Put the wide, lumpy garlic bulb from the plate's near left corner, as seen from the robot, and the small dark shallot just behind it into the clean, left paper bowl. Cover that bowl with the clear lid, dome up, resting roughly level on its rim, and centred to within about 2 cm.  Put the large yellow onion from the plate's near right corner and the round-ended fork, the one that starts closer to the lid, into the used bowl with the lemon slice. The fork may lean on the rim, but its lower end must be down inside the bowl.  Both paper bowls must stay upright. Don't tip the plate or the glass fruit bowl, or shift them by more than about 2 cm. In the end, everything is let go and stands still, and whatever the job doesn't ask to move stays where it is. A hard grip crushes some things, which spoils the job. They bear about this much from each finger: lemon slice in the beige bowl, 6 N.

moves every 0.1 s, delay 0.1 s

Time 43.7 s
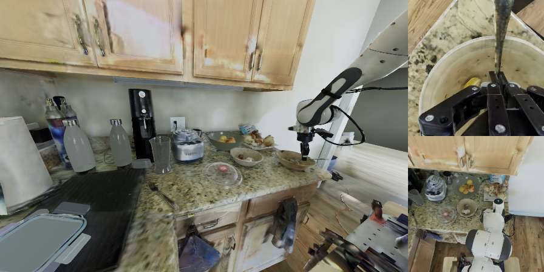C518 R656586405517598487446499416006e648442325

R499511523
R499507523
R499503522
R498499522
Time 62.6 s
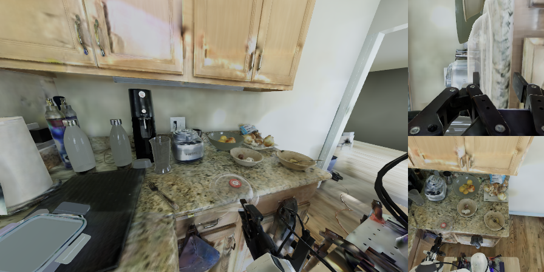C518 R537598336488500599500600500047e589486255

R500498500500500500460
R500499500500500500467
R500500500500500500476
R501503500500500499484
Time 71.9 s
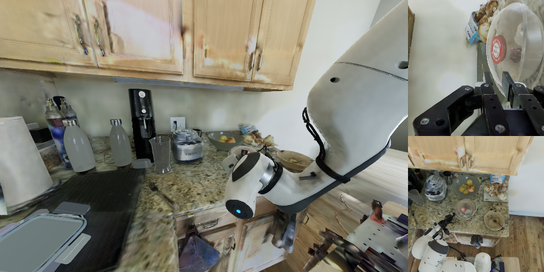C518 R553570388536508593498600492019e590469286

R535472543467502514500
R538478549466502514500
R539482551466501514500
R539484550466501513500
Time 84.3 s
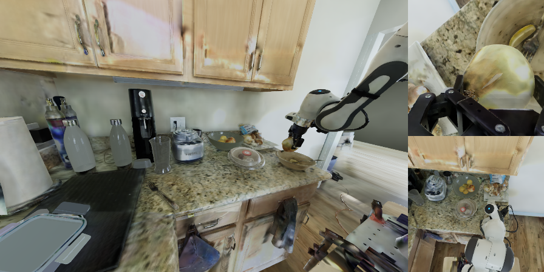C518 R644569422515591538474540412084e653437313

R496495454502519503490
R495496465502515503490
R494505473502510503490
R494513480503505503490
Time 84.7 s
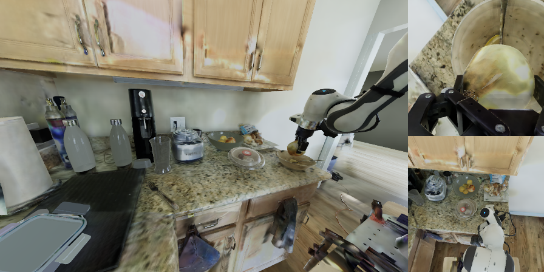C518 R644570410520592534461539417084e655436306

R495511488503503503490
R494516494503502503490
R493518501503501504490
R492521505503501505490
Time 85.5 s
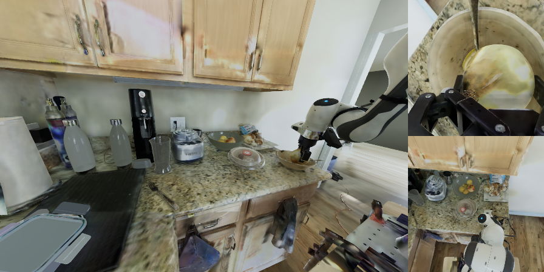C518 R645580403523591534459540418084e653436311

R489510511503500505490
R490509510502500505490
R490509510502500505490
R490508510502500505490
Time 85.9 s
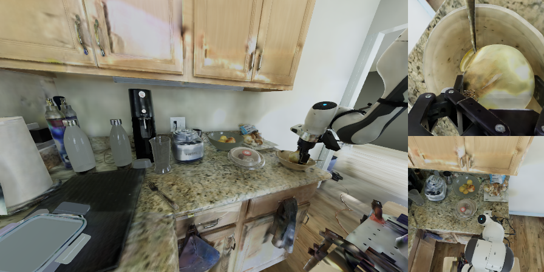C518 R645583403523591534459541419084e653437314

R490506509502500505490
R490503509502500505490
R490501508502500505514
R490499508502500505505
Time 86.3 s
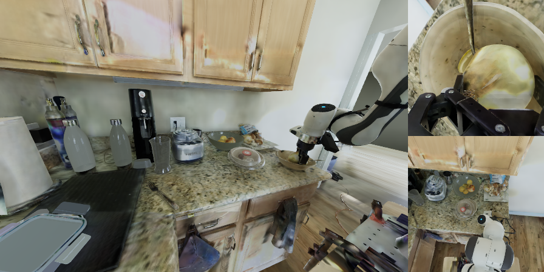C518 R645585404524591534459541419084e652438317

R490499508502500506505
R490499507501500506500
R493501505501500504500
R497503502
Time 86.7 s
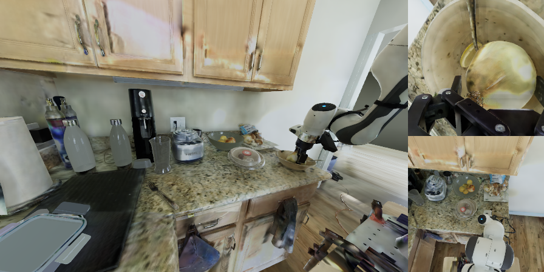C518 R643584405521591536458542419088e652438317

R499504501
R500503500
R501502499
hold
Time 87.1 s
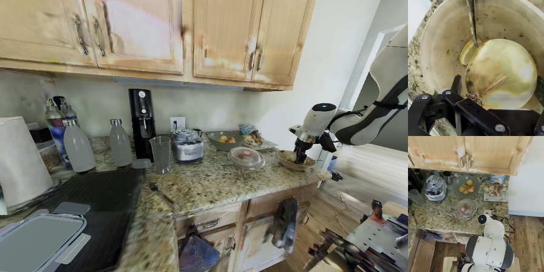C518 R642585406519591536457541419088e652439318

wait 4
R498487495
R495475490
R493460485
R491448480
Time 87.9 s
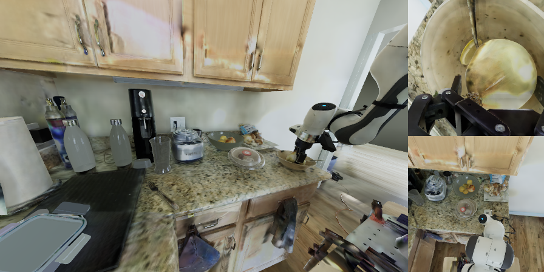C518 R642583406518592536456540419088e652438316

R490444476
R489444473
R472456466503498496460
R456468460506498495460
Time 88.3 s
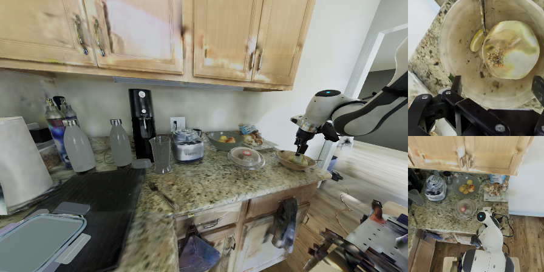C518 R638569405518591538456542420087e655435302

R438482455509497493460
R429491453512498492467
R426495455514498491476
R426496459515499491486
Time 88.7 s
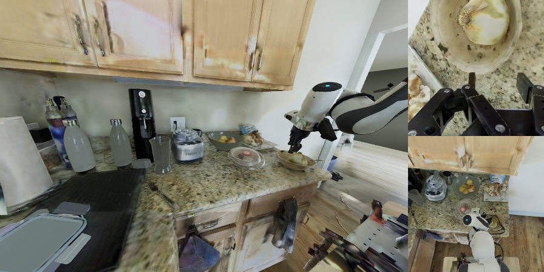C518 R618564395520586547462551423051e654434291

R427496463516499491500
R425495468516499491500
R422498470516499491500
R420500471515499491500
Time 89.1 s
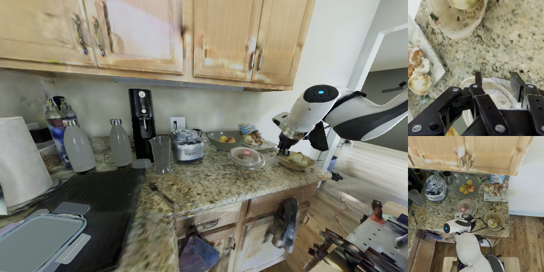C518 R595562384525576560468565431041e648435291

R419509474515499491500
R419518476515498492500
R427533483518499491500
R435545488520501490500
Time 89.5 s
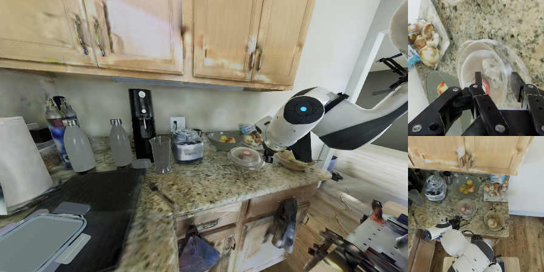C518 R572562376527563573476578442041e635438301

R448554495520502490500
R457558498519503490500
R468552501516503492500
R477543503514503493500
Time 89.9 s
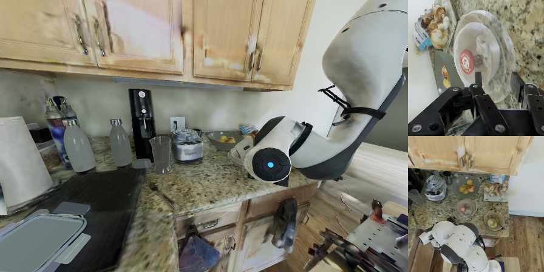C518 R557575375531545584483589458041e614451318

R486525502510503495500
R492510500507503496500
R495498498504502497500
R497492497503501498500
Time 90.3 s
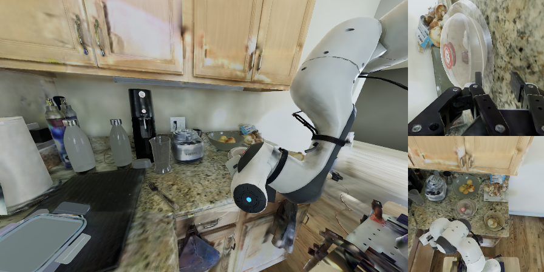C518 R553586376534537586486593466041e601464324

R499490497503501498500
R501491496503501497500
R502493495502500497500
R502496495
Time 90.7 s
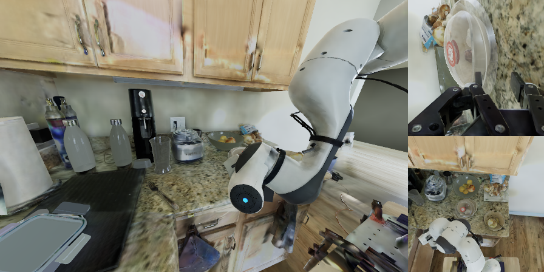C518 R552584377534535587486594468041e601464324

R503499497
R504500499
R504501500
R503500500
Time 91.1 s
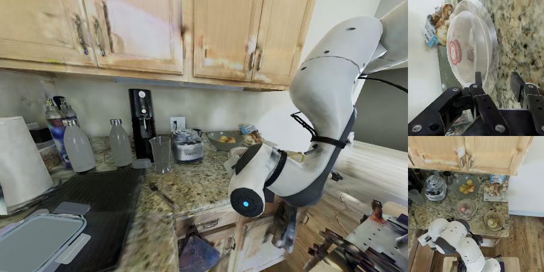C518 R552583376535533588488594469041e600464323

hold
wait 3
R502502506
R505503513
R507505520
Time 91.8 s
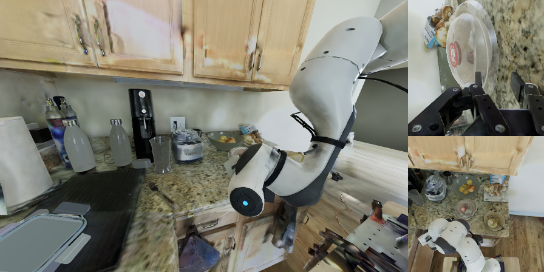C518 R553583376536533587488594469041e600464323

R508507525
R507509527500499501500
R505511527
R504509523503497500500
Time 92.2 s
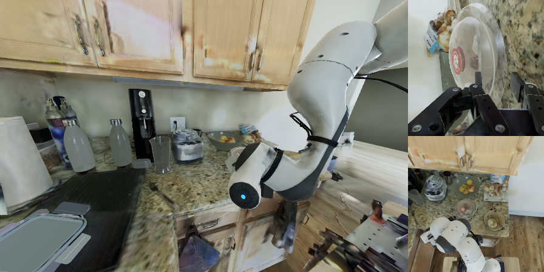C518 R556584382538532587488595470041e601465324

R502507519505497499500
R500504514508497498500
R499500512511497497500
R497495509515497496500
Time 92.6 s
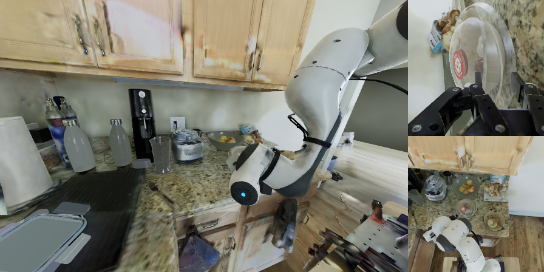C518 R559584387539528588491596474041e600466326

R495493507517497496500
R494492506518497496500
R493492506519498496500
R493494506517498497500
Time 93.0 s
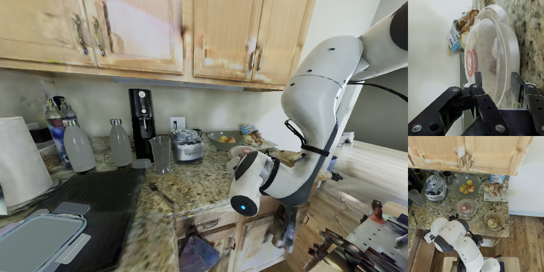C518 R560580388539512591498599487041e596470324

R493496506516498497500
R493500505511498499500
R493502505507497500500
R493503504504497501500
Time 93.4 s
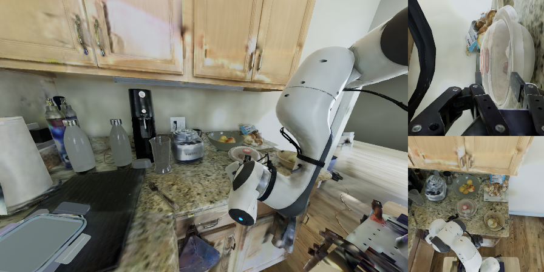C518 R560578389540499592503600499041e592474323

R493502504503497502500
R494502504503498502500
R494503504503498502500
R495503503503498502500
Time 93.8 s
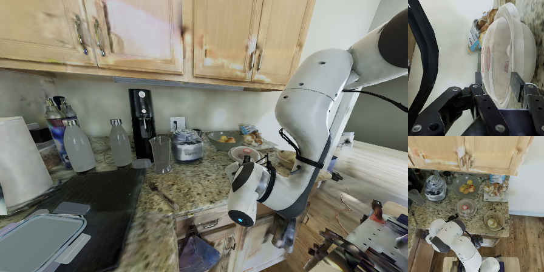C518 R559578389539498592503600501041e592475323

R497504502
R498503500
hold
hold
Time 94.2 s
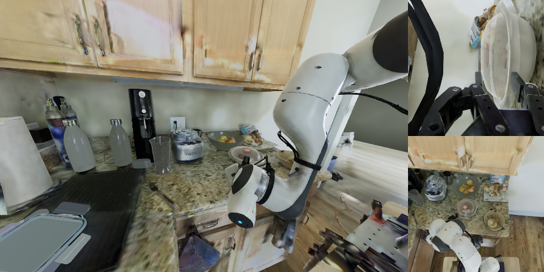C518 R558579390537496593501600503041e591477323

hold
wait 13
R503499503
R504500506
R505500509
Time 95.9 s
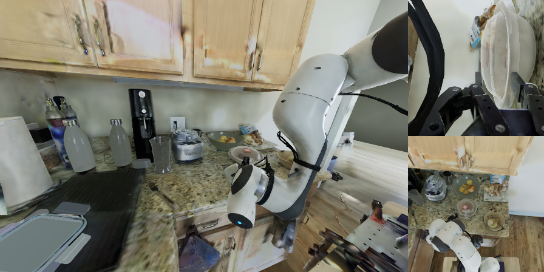C518 R558579390537496593501600504041e591477323

R505501511
R503501509
R501502507
R500502505
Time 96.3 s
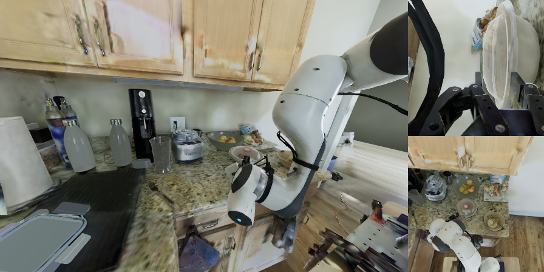C518 R560578392538495592502600505041e591477323

R500502504
R500502504
R500502504
R500502504
R500502504
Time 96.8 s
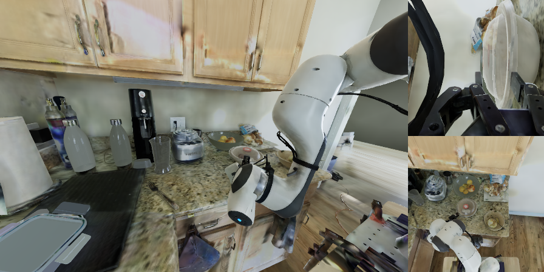C518 R560578392538495592502600505041e591477324

R501502504
R501502503
hold
R499500498
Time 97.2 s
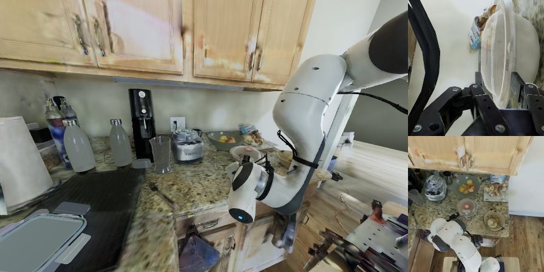C518 R560579394538496593501600503041e591477324

R498500496
R498500496
R498500496
R498500497
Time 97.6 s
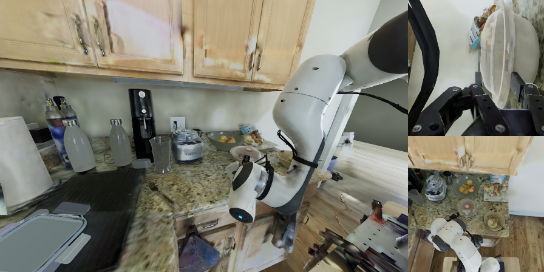C518 R560579394538497593501600503041e592477325

R499499498
hold
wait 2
R498500493499500500500
R496500488498500500500
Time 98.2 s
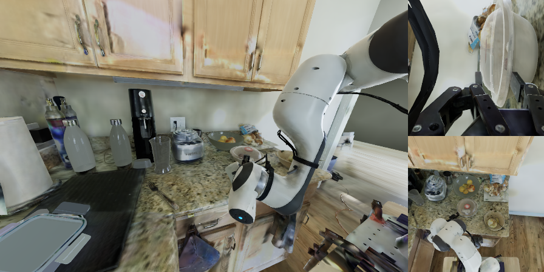C518 R560579393537497593501600503041e592477324

R494500483496501501500
R495500480495501501500
R495496477492502503500
R495492475490502504500
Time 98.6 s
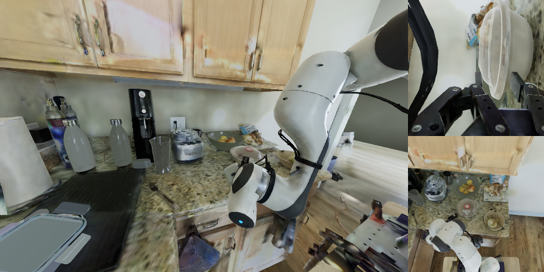C518 R557579389536500593501600500041e592475323

R494483472486502505500
R494475471483502506500
R497465476482502507500
R500458482482502507500
